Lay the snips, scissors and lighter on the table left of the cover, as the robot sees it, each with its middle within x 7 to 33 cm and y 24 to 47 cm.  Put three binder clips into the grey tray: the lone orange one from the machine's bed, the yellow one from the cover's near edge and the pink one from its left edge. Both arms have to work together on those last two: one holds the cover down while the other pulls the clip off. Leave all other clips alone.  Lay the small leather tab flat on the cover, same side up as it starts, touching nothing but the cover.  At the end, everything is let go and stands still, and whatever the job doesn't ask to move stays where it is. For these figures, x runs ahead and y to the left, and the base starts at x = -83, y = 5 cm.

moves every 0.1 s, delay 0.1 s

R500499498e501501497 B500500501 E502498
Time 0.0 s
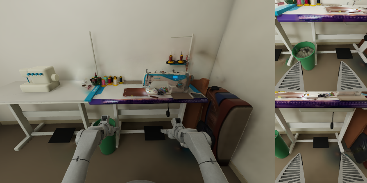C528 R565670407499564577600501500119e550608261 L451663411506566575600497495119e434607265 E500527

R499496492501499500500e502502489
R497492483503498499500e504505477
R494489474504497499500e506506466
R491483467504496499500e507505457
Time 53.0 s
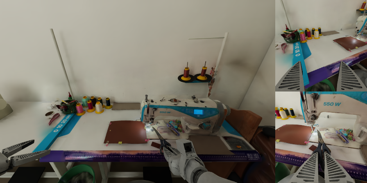C527 R538631347482554582598502521017e567588197 L383616338539550578590498457119e394558199 E500527

R491497495501498499490
R488498498
R486497499501498500490
R486497499501498500490
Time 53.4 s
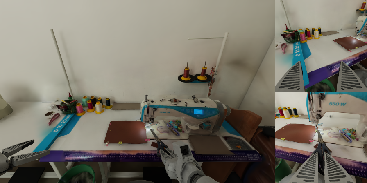C527 R533631345480555581597502523017e567587196 L383616338539550578590498457119e394558199 E500527

R487497499
R487497499501498499490
R487498499
R490498500500498499490
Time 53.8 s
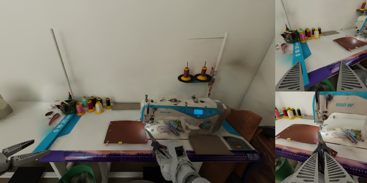C527 R527630343478554581597501525017e567587196 L383616338539550578590498457119e394558199 E500527

R490499502500498499490
R487498504501497500490
R486498505
R485499505501497499490
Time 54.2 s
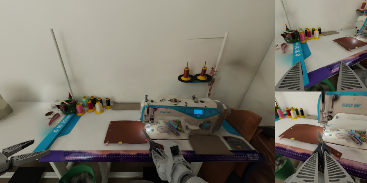C527 R522630344475554580596502528017e567589199 L383616338539550578590498457119e394558199 E500527

R487499506
R487498506500498499490
R486498506500498500490
R489498506501498500490
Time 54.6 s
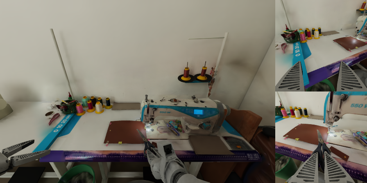C527 R516630345473555579595501531017e565591202 L383616338539550578590498457119e394558199 E500527

R489499506501498500490
R488499506501498499490
R486499507501497499490
R487498508
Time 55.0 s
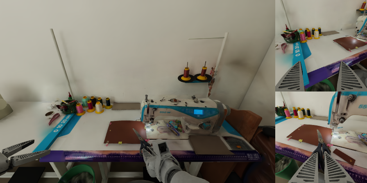C527 R511630347471554579594501534017e564594206 L383616338539550578590498457119e394558199 E500527

R486498508500498500490
R487498508500498500490
R486498507501497500490
R487499505
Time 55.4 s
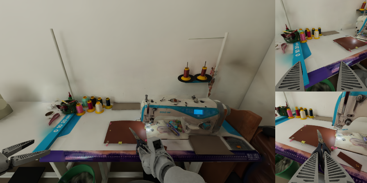C527 R506630349468555578593501537017e562596210 L383616338539550578590498457119e394558199 E500527

R487499505501497500490
R486498506
R484499506500497500490
R486499507
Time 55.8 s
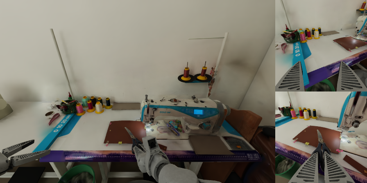C527 R500630350466554577592501540017e561598214 L383616338539550578590498457119e394558199 E500527

R485498507501497500490
R485498507
R485498507500497500490
R488498506
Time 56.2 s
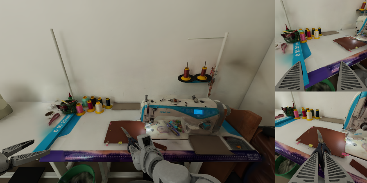C527 R495630352463555575590501543017e558599218 L383616338539550578590498457119e394558199 E500527

R486498505501498500490
R484499504501497500490
R486498507501497500490
R485497507
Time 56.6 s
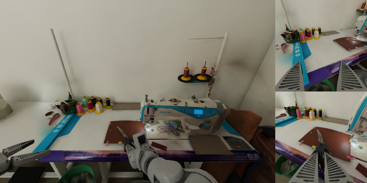C527 R489630354461554574589501546017e556601222 L383616338539550578590498457119e394558199 E500527

R483499505500497500490
R484499506500497500490
R484498506501497500490
R485498504501497500490
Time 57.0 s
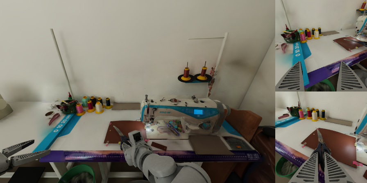C527 R484630356459555573587501549017e554602227 L383616338539550578590498457119e394558199 E500527

R486498504500497500490
R484498504500497500490
R482499504500497500490
R483499504501496500490
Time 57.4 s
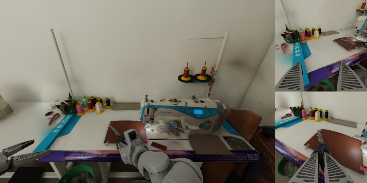C527 R478630357457555571586501552017e552602230 L383616338539550578590498457119e394558199 E500527

R483499504501496500490
R483499505501497500490
R482497505500497501490
R485496505500497501490
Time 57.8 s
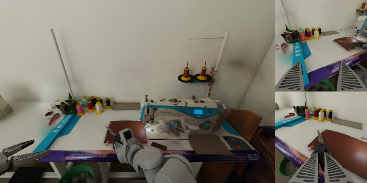C527 R472631359454555570584501555017e551603234 L383616338539550578590498457119e394558199 E500527

R485498504501497501490
R483500502501497500490
R482498503501496500490
R483497505500496501490e499501516
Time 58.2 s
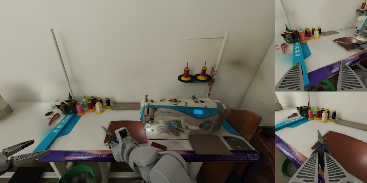C527 R467631360451555568581500558017e549603238 L383616338539550578590498457119e394558199 E500527

R483498504500497501490
R485499505501497500490
R484498505501497500490
R486497505
